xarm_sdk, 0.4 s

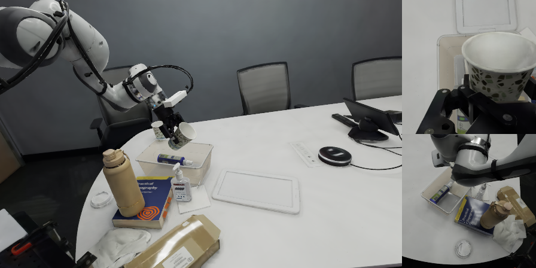R 738 15 200, 11 -44 -89, -98 -20 -2, 76. Camera 118 -541 634, 72 52 -46, 54 -84 -10
arm.set_servo_cartesian([738.4, 14.6, 200.1, -178.6, -26.7, -79.2])
arm.set_gripper_position(740)

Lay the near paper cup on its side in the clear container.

arm.set_servo_cartesian([745.5, 21.6, 198.4, -180.3, -24.9, -78.2])
arm.set_gripper_position(743)
